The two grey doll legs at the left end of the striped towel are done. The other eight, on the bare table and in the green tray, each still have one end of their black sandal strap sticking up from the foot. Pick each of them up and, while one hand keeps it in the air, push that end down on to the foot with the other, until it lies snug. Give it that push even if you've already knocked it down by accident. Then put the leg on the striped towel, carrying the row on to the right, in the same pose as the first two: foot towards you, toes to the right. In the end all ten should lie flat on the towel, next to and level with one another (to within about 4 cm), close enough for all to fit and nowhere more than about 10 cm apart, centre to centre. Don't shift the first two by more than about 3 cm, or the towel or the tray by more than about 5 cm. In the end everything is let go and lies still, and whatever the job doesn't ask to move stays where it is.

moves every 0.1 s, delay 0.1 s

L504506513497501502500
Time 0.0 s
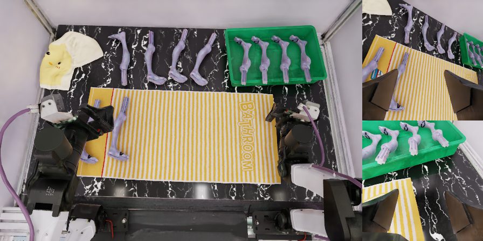C573 R596708329525521595597501475086 L444667308507533594586451511086

L507511527495502504500
L510515539493503506500
L507503534497502506500
L507490536502502507500
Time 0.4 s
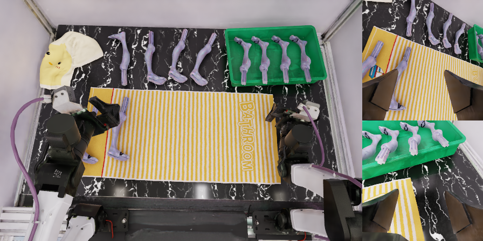C573 R596708329525521595597501475086 L447680315508548587588455516086

L507481539505503508500
L510484548504503509500
L507488539503503508500
L507491538503503508491
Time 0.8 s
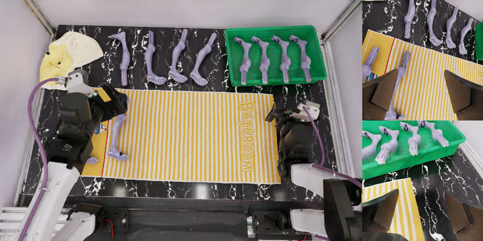C573 R596708329525521595597501475086 L450682326509552585591461515086

L508490540503503509491
L512490549502504510494
L510490540502503508500
L509492538502503508500
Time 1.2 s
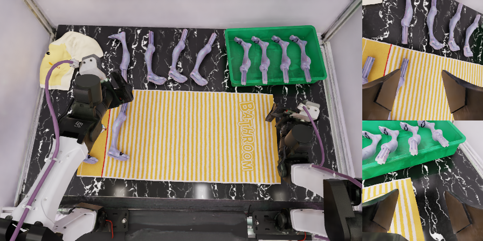C573 R596708329525521595597501475086 L454685336508557582594467513077

L508493539501503509500
L511495546500504510500
L509497536499504509500
L508501533498504509492
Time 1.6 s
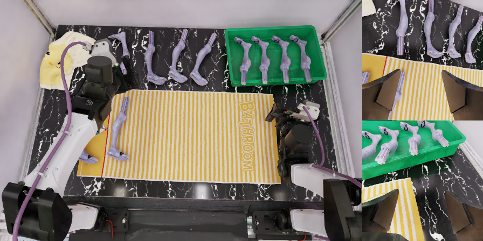C573 R596708329525521595597501475086 L458687348508559581596473510077

L508501533497504509492
L511502543497505510494
L510502533497504509500
L509506531496504509500
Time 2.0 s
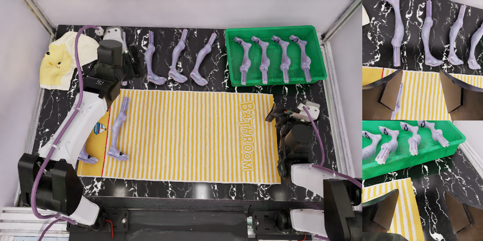C573 R596708329525521595597501475086 L462690359507562578598479508070

L508506531495505510500
L510505540495505510500
L507504529496504509500
L505510522495505509491
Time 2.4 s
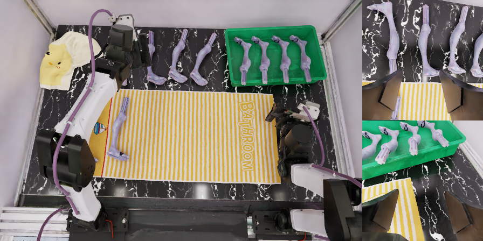C573 R596708329525521595597501475086 L465693370506566575599485505070

L503511517494505509491
L504508522496505508494
L504508519497504507500
L502509511497503507500
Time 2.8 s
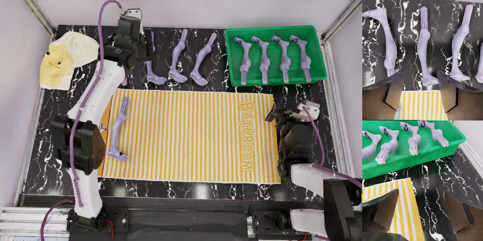C573 R596708329525521595597501475086 L467698376505570571600491502061

L501507508498503506500
L501504508499502505500
L500502508500502504500
L500502508501501504500
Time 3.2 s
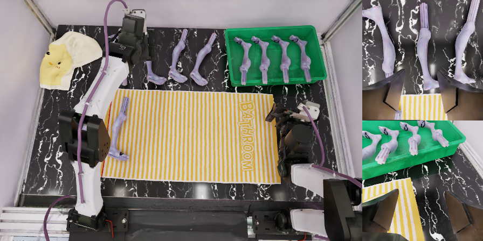C573 R596708329525521595597501475086 L467702377505573568600493500061

L500502508501502503500
L500501509501502503500
L501499510502502503500
L500497508502501503500
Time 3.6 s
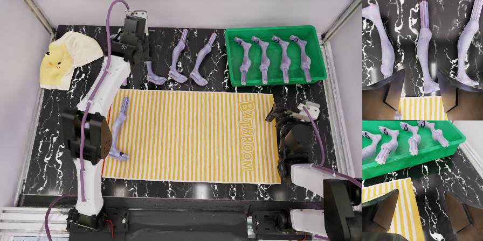C573 R596708329525521595597501475086 L467705379504574567600494500061

L500495505502501503500
L500493505502501502500
L500492505502501502500
L500492505502501502500
L500493505502501502500
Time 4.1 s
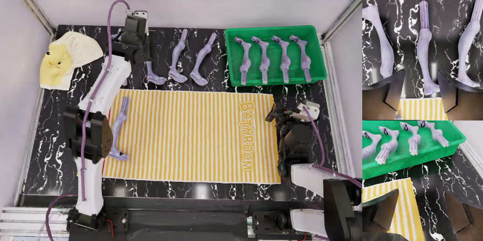C573 R596708329525521595597501475086 L468705379504574567600495500061

L500494504
L499498502
hold
hold
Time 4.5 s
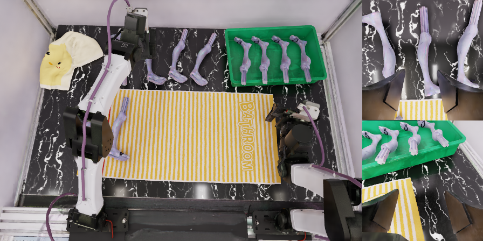C573 R596708329525521595597501475086 L467703380504573569600496499061

hold
hold
hold
hold
L502512507501500500490
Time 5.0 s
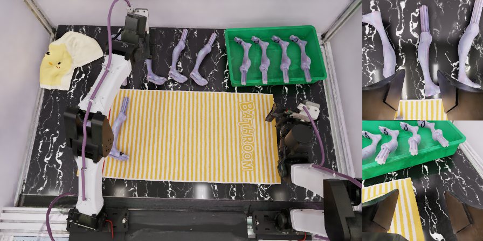C573 R596708329525521595597501475086 L467704380503573568600497499061

L504526513501501500490
L504532516501501500493
L504537519
L504535520
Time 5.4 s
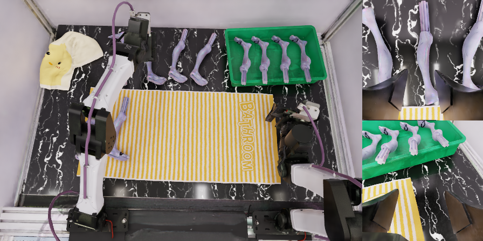C573 R596708329525521595597501475086 L468715382503575566600498498051

L504525522505501498500
L503520521505501498500
L502512517505501498500
L502506515505501498500
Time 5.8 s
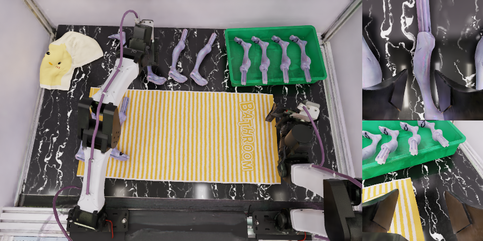C573 R596708329525521595597501475086 L469725386503575566600498498051

L501501512505501498500
L501499511505500498500
L500499510504500498500
L500499508503500498500
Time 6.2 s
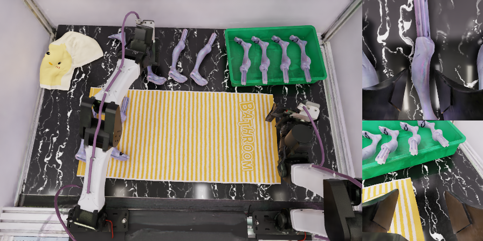C573 R596708329525521595597501475086 L469726387503574567600498498051

L500499506
L499499505
L499499505
L499499505
L500499504
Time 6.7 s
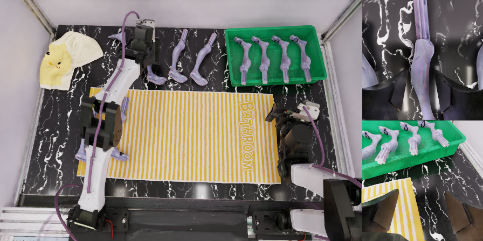C573 R596708329525521595597501475086 L469726388503573568600498498051

L501499503
L502500501500501499460
L501500500500501499460
L501500500500500499460
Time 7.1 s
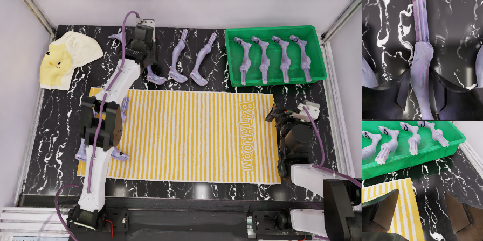C573 R596708329525521595597501475086 L470726389504572569600498497027

L501499500500500499473
L501499500500500499474
L501499500500500499474
R485499498501494499500 L501488500
R469499495502487498500 L501477500
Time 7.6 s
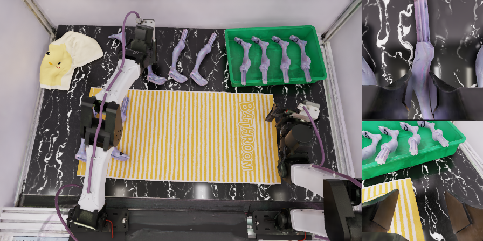C573 R596708329524521595597501475086 L470726389504572569600497497027

R464498494502485498500 L500472500501500500490
R458494494504481497500 L500462497502500500490
R457488495506480497500 L500458492501501500490
R461486496507482497500 L500455490
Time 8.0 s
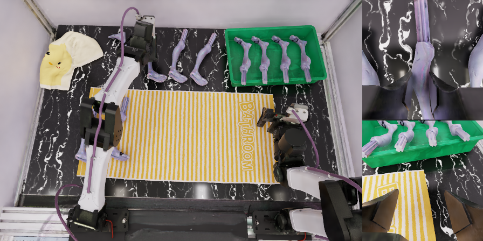C573 R584711327509522597600499491086 L470723389505573568600497496027

R457484495508481497500 L503446482503504498490
R456482495509480498500 L507437475505506496490
R461483495508482498500 L507439474506507496490
R463483495508482498485 L509448470506508496490
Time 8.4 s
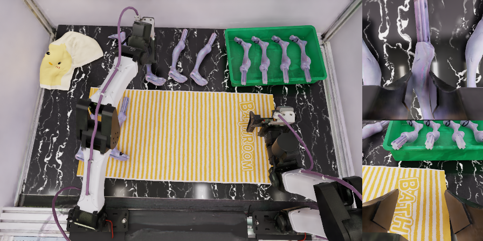C573 R571710325491520598599497510086 L470716382509575565600494493027

R464483495508483498485 L510462466506509496490
R461483493508482498489 L511477456503510496490
R470485495507486499500 L510480467503509497490
R471486495507487499488 L513475470505509496490
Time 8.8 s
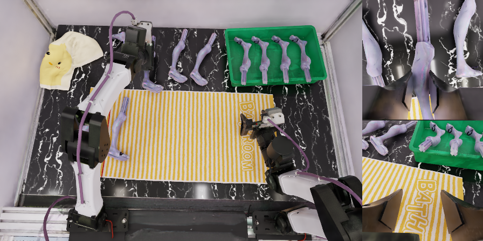C573 R561708324475517595596495526072 L471712370516576563599490487027

R471486495507486499488 L514472469507510496490
R464486493508484498491 L513475457506511496490
R470488495507486499500 L512474465506509496490
R469488496507486499488 L513473468506510495490
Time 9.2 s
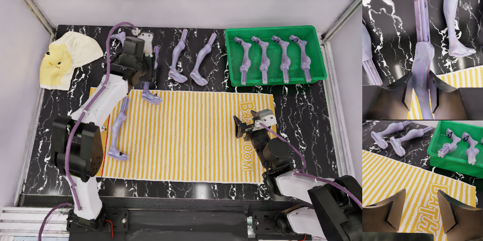C573 R552706322463514592592493538060 L474710359523575562597487479026

R468487496507485499488 L513475467506510495490
R462484496508483499491 L513481456504511495490
R468483498508486500500 L512483462503510496490
R463480499510484500488 L514480463504511496490
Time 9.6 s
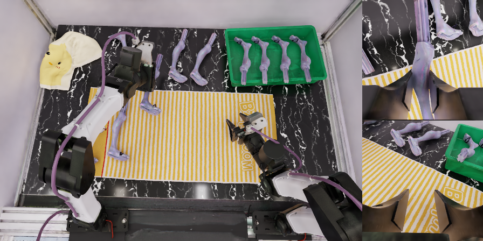C573 R544707319451514586586490550048 L476708348531574560594483472026

R458479499511482500488 L514480463505511495490
R458479499511483500491 L511485463503510496490
R454478497511481500487 L510485468503509496490
R453477496512480501488 L510485478503507497490
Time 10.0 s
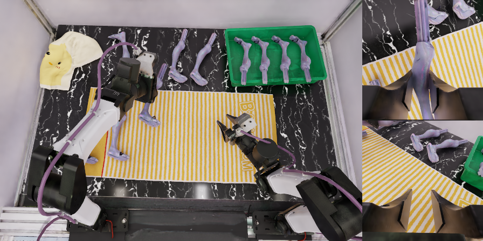C573 R534706317439511578577487562033 L478705339539572558591479464026

R458478497511482501491 L507490482503506498490
R455479496511481501487 L505492486502505499490
R453480494512480501488 L503493490502504499490
R457480495511482501491 L502493492502503499490
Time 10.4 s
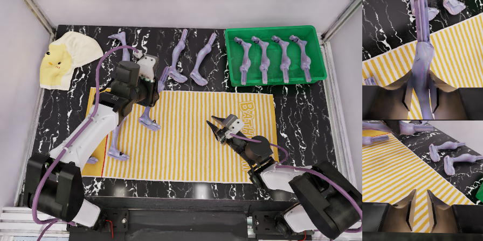C573 R521703316426508566565482574012 L480704336542571557590478462026

R455482493512480501488 L502493492502502500490
R454482492512480502488 L501493493502502500490
R458483494512482502494 L501493494
R454484493512481502500 L501495496
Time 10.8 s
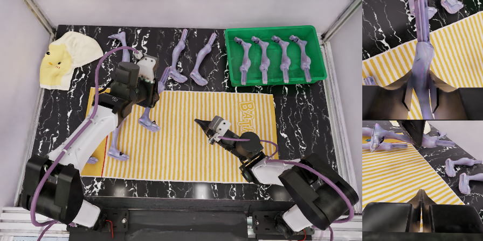C573 R509702314415504552550477584000 L480702335543570557589478460026

R456484493512482502500 L501499497
R457484495511483502500 L501502498
R462486496509486502500 L500503499
R469488498508490502500
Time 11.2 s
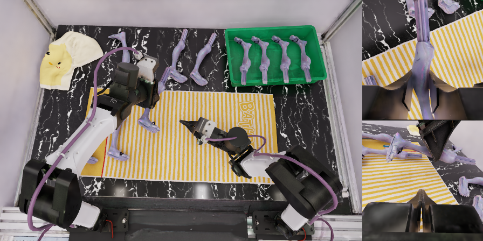C573 R497700312408501538536471589000 L480702334543569558589479459026

R474490500506493502500
R478493501505495501500
R481493502504496501500
R483492503503497501500
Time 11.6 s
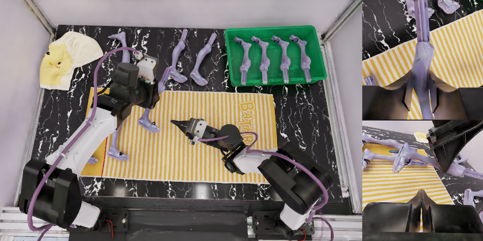C573 R491699312406499533532468589000 L480702334543569558589479459026

R484494502503497501500
R484495502502497501500
R485497502502497500500
R487496502502497500500
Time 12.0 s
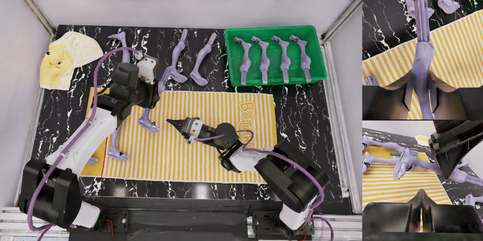C573 R488699312405498531530468590000 L480702334543569558589479459026

R490495502502498500500
R492495501
R493496501
R493496501
